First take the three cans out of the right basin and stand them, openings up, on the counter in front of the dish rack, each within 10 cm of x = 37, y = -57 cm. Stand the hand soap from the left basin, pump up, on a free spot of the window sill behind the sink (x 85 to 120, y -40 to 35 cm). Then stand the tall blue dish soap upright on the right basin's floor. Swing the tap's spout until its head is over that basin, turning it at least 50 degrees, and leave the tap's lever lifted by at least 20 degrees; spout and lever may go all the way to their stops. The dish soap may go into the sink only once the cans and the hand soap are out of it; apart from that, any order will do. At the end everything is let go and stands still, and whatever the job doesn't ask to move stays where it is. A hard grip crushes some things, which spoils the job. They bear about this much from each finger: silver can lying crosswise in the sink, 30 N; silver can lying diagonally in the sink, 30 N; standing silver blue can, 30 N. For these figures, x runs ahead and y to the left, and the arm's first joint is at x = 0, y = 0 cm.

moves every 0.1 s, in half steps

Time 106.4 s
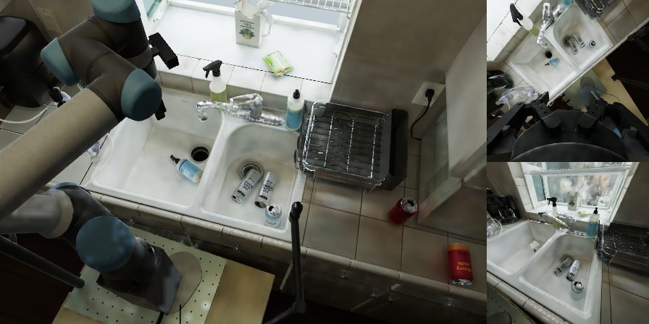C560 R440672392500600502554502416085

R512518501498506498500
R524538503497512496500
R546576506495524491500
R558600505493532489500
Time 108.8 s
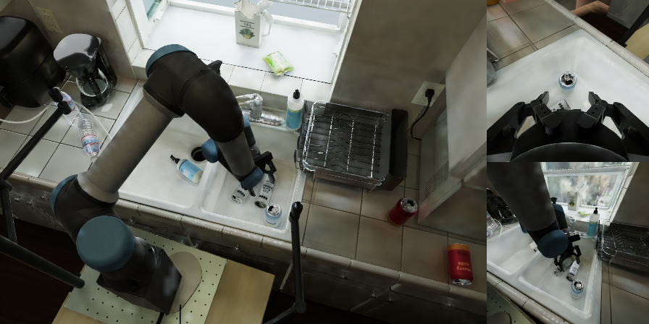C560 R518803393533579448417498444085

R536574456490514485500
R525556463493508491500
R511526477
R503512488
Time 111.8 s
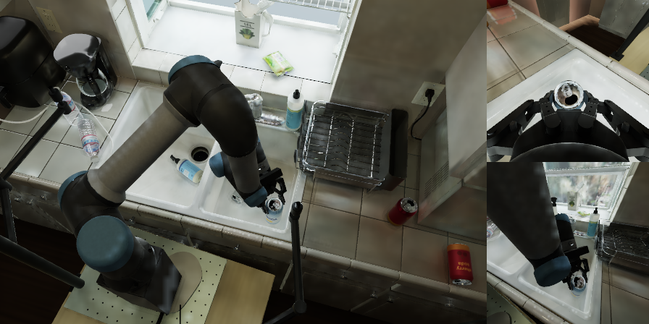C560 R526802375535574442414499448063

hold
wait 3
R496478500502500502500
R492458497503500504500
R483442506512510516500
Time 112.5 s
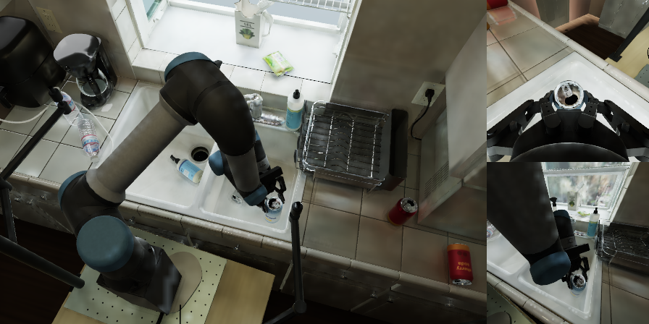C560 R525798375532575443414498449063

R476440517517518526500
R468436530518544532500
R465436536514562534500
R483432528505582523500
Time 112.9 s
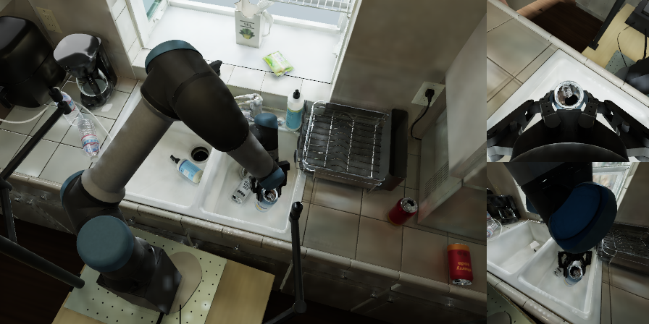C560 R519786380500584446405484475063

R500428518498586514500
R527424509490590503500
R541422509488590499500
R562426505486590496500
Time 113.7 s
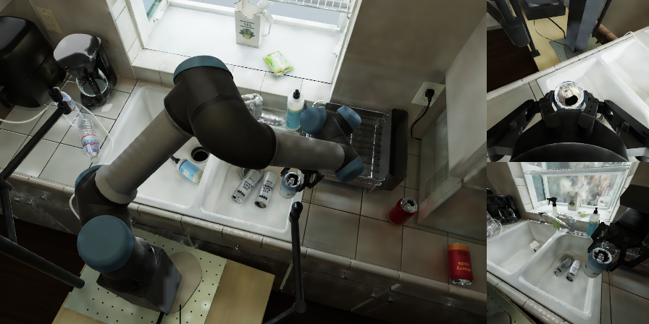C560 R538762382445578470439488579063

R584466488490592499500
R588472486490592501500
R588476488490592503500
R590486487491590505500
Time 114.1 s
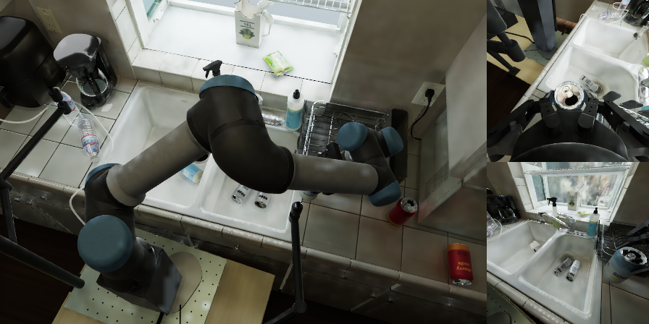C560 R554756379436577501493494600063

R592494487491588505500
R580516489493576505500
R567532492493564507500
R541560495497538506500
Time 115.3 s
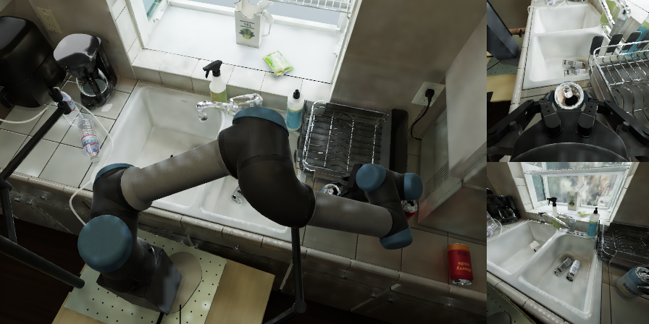C560 R570773377441575529544499590063

R498506500
hold
hold
hold
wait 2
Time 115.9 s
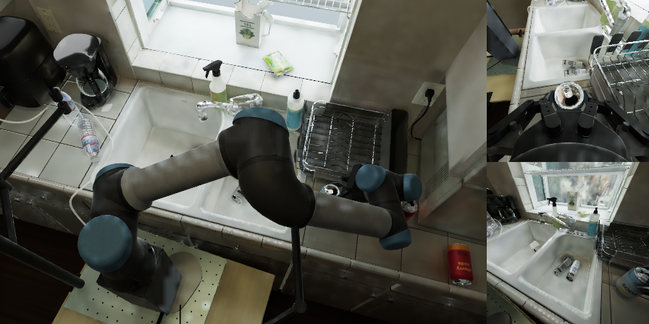C560 R570774377441575529544499590063

R500500500500502500522
R500500500500502500522
R511482495500500500521
R521462490500500500508
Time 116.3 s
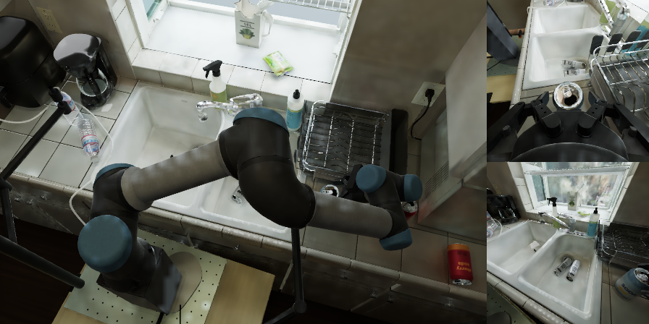C560 R570773377441575530544500590085

R536436482
R545418479
R536414482500494496500
R521422490501490494500
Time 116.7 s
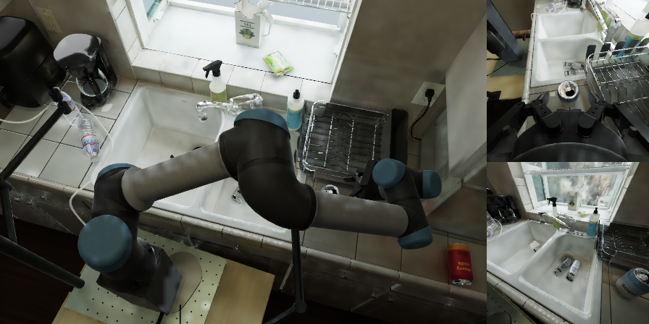C560 R576760373440575529543499590085

R477442507503476488485
R447456524506466483485
R404476545507454479486
R386490557507448477500
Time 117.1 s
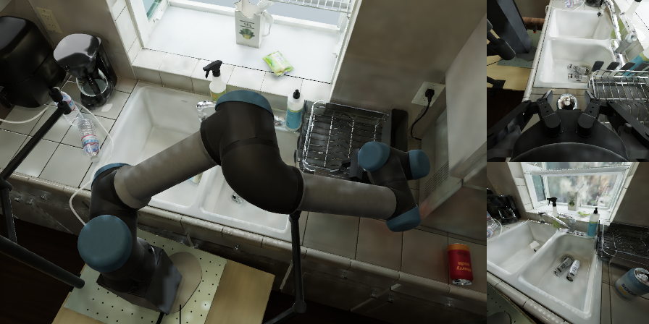C560 R564755378443580518521493597070

R371504565507444479500
R371512567507444479500
R373524569504446480500
R375532571503446478500
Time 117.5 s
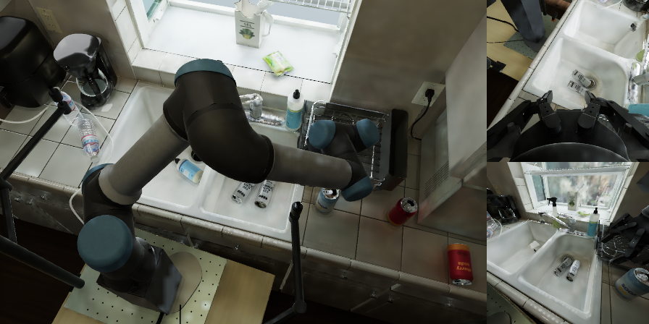C560 R540759390450586502485489598070

R383550570501446476500
R389562569499446474500
R400582564501448474500
R408594559505450472500
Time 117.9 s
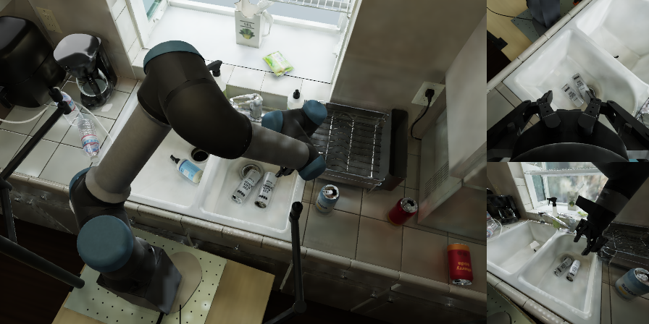C560 R520772403466593488452493588070

R417612550511454473500
R424620543513458473500
R433630536515462476500
R440634533515462478500
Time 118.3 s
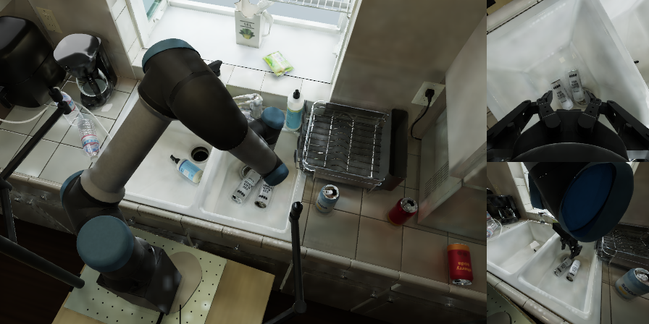C560 R507795410485598490430496571070

R446638528515466480500
R451640524512468481500
R462632516510478485500
R473620511505484491500
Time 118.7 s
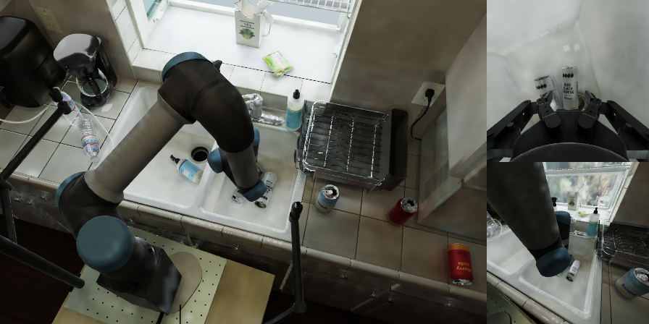C560 R499820414497600496418500558070

R487588505503492494500
R494564503
R500530502
R502512502
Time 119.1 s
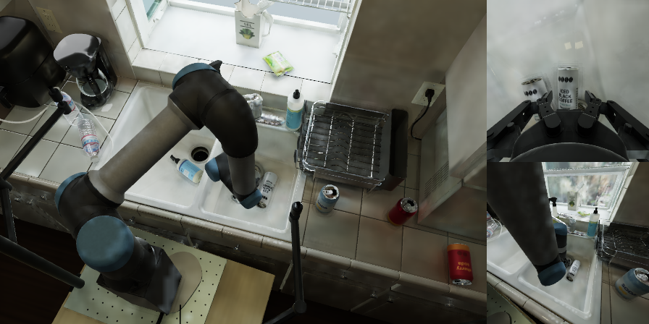C560 R497831414499600497417501556070

R502498502
R502498502
R502498502
R504498502
hold
R502518502
R500536500
R500558500
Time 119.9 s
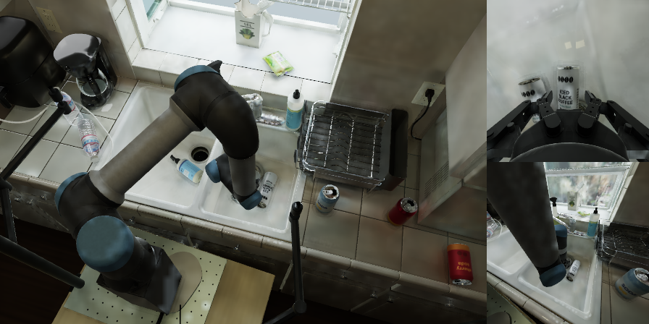C560 R498835415499600497417501555070

R500564498502502500500
R500562498
R498552496
R498532498500502500483
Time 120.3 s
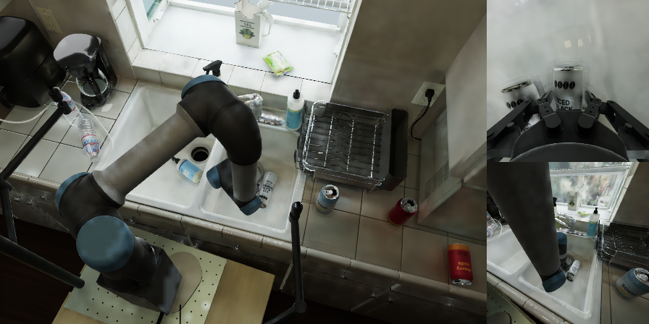C560 R498845415499600498417500556070

R498516498500502500483
R500504500500502500484
hold
hold
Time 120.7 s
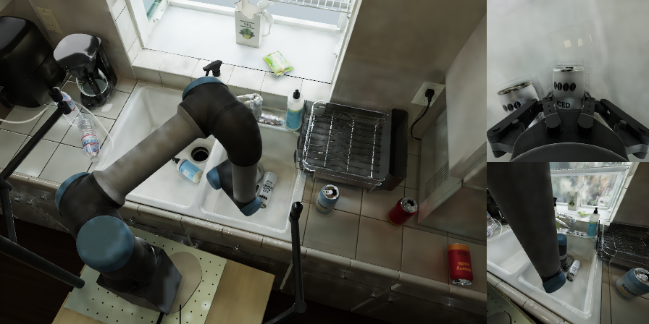C560 R498846415499600498418501557053

hold
R498478498
R498454498
R500416500
R502398500
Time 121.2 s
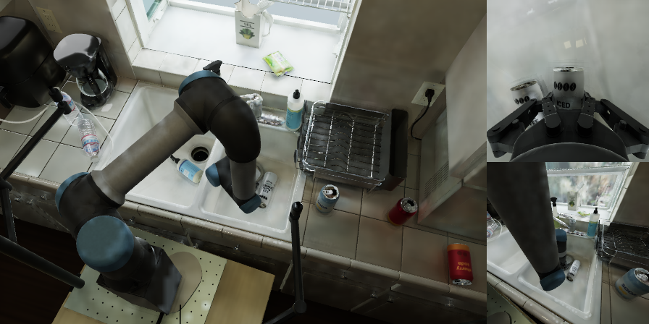C560 R497836414499600498418500557053

R504404502
R502426502
R502460502
R500480500
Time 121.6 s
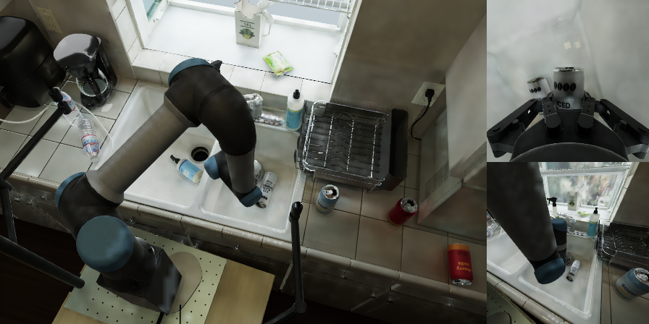C560 R497825414499600498418500557053

R502496500
hold
R502496502
R502496502
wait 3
R500478500
R500456500
R504420498495508509500
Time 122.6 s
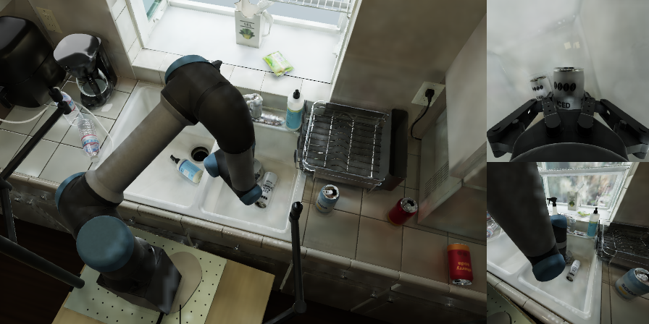C560 R497820414498600497418500557053

R506400499492518519500
R514380498483536540500
R520376498478546552500
R528374499474556563500
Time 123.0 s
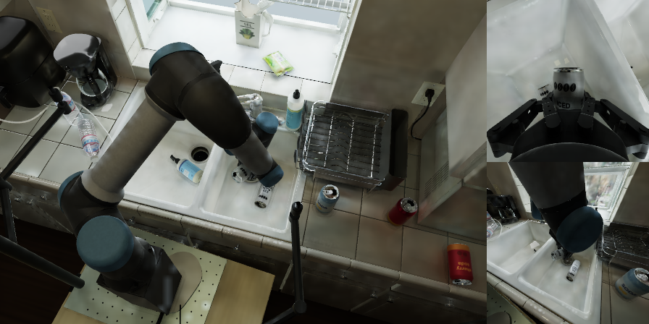C560 R500799414471595489435488575053

R528378499474556563500
R532380500474558565500
R534380502476558566500
R536378500480558568500
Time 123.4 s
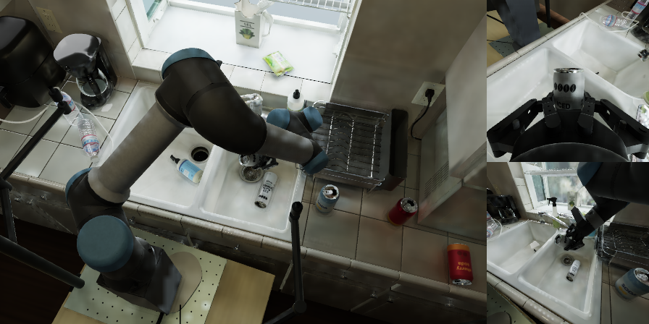C560 R505776414431572494473482595053

R538376499481558570500
R541376495485556571500
R545376493487556571500
R550384486495558572500
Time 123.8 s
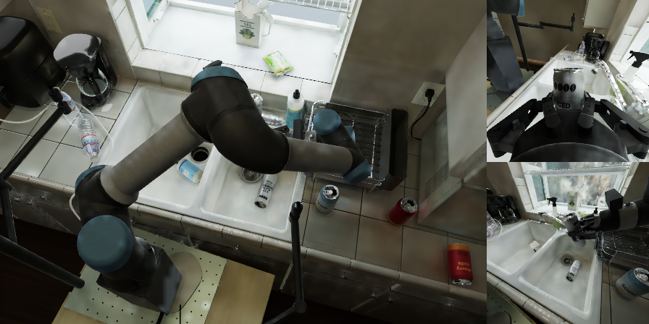C560 R513752413408535519516489598053

R556392483499560572500
R557422475504562569500
R558448469506564565500
R553484458507568559500
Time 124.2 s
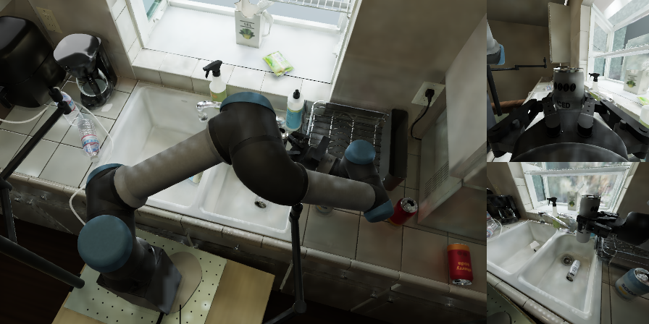C560 R523737408417494556555502583053

R550504452505572557500
R555530444500562548500
R562542439497552542500
R582542423490532531500
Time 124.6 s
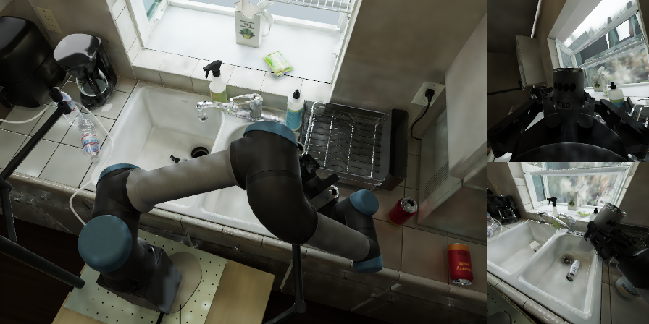C560 R534741397448474582579523557053

R597532413485522526500
R605516396476510513500
R600508387473508507500
R595502377472508495500
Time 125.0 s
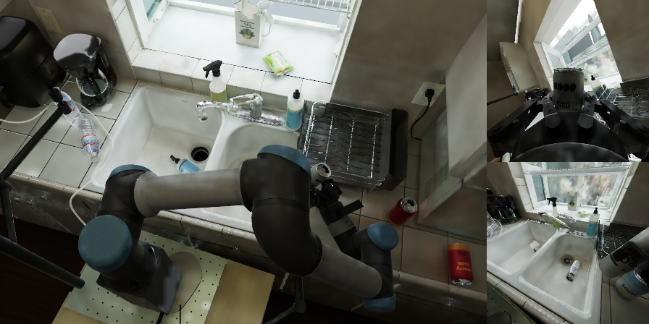C560 R552744378457483589581536546053

R594504374473510489500
R603510394479518473500
R615518415484524466500
R630534461495534455500
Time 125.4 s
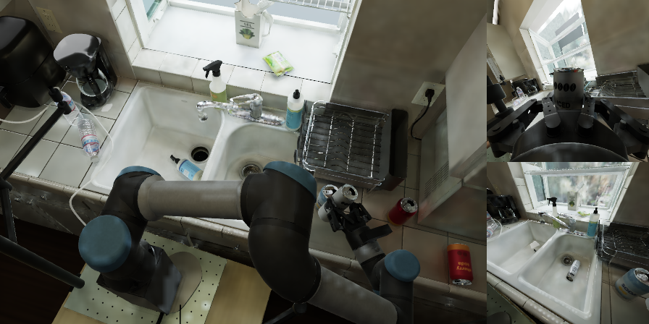C560 R572746360468500595591527531053

R638546490504538450500
R617566516509534455500
R590576521510526465500
R548588518506516483500
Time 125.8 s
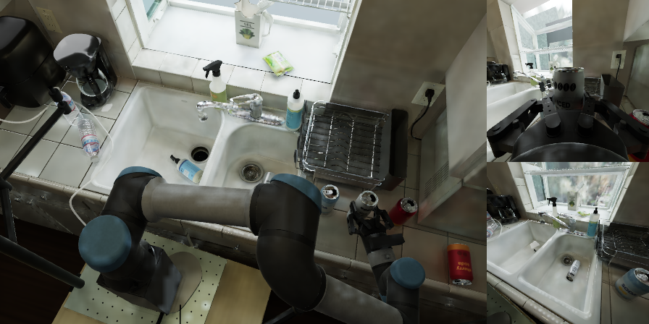C560 R592757362487502599599501513053

R525590511503508490500
R505578505
R502564502
R500544502
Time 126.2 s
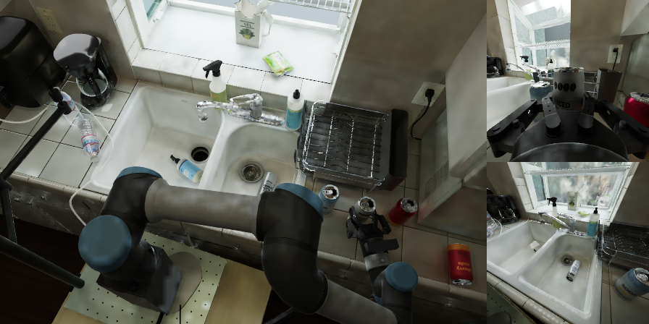C560 R594770363490501599599498510053

R498536502
R500520502
R500512502
R500506500
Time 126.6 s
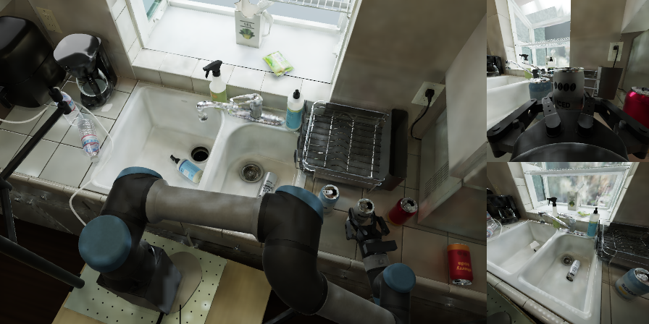C560 R594772363490501599599498510053

R498506502
R498506502
R498504502
hold
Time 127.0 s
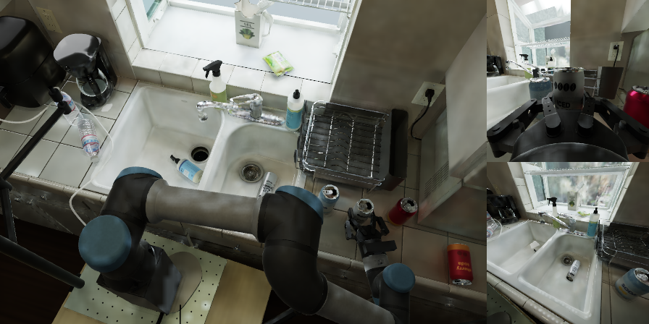C560 R594773363490501599599498510053

hold
hold
R500502500500500500532
R500502498500500500532
R502494480500500500531
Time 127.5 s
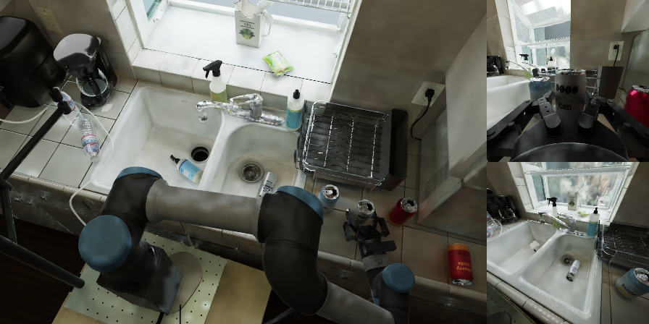C560 R594773363490501599599498510074

R505488462500500500518
R507476428500500500505
R509468410
R503454410499494492500
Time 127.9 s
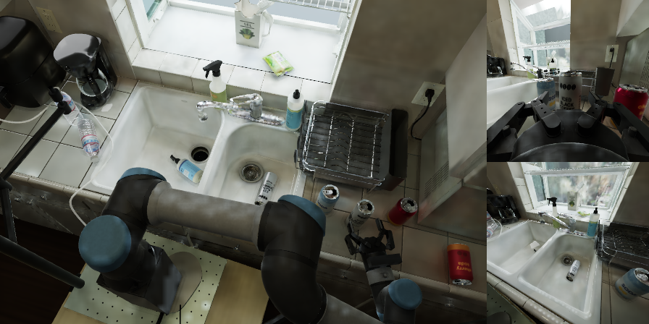C560 R594770351489501599599498511085

R497444427498490484500
R477424461494476469500
R461412487491468457500
R438418533486452448500
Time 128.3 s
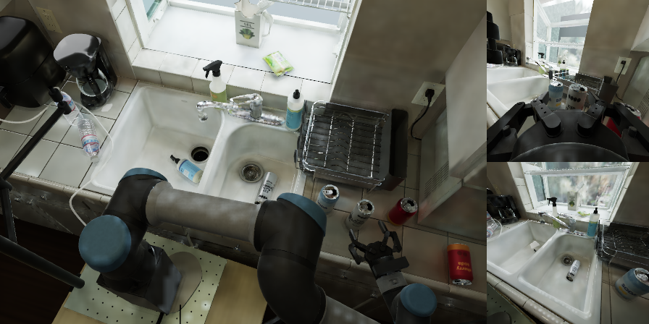C560 R589758345474509596594479527085

R424432561484446446500
R410460594480436447500
R405476605478432447500
R405500615478428451500
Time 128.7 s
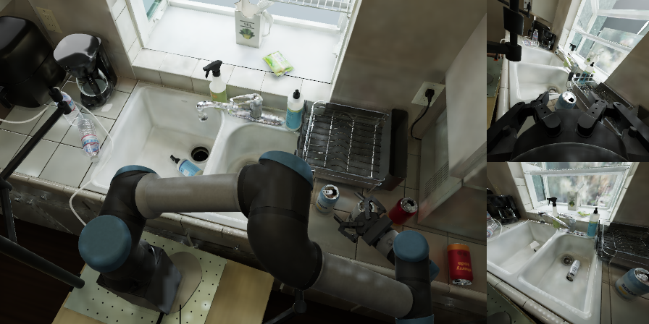C560 R573752361445533577564458564085

R409508616479428453500
R413520616479426455500
R412522614479426455500
R403524603479428455500
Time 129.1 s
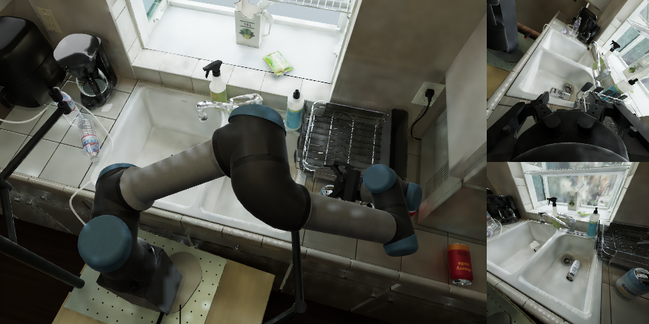C560 R556757382430559541515456589085

R392520594479432453500
R382520578482436451500
R378520572484438450500
R379536564488442452500
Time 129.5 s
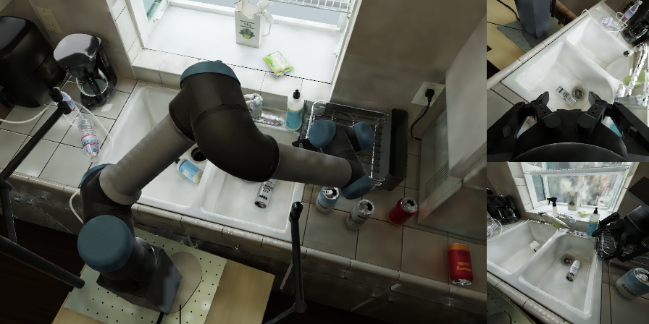C560 R534762397443582506466470589085

R384550561490446452500
R399580554497452457500
R411596550501456460500
R438618547507456463500
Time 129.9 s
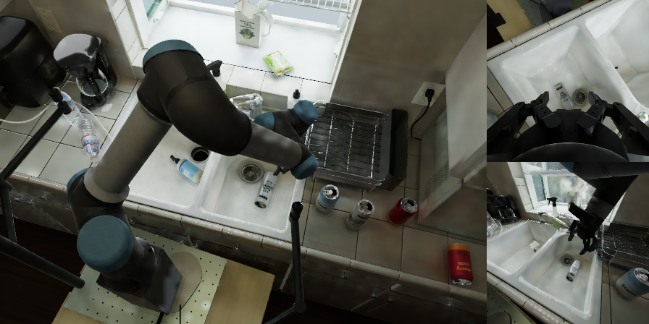C560 R516778407468594490434486574085

R454628545510456465500
R483638544514456467500
R495642544514458469500
R516644538513460473500
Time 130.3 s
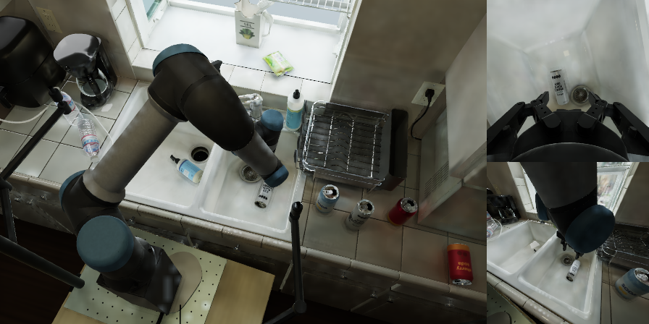C560 R513803415491599492415496552085

R526644533513462477500
R542626519508472485500
R547610510505480489500
R540576499503490494500
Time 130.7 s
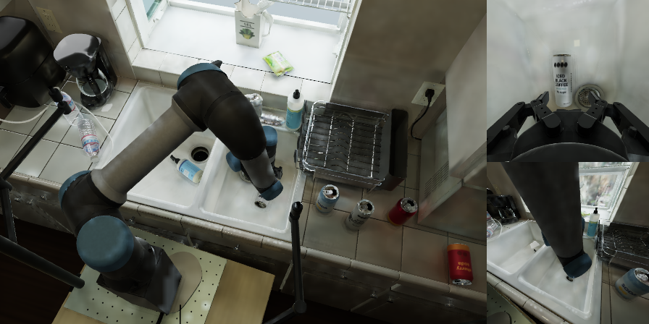C560 R519825419502600497407503537085

R531556496502494498500
R517526496
R510510499
hold
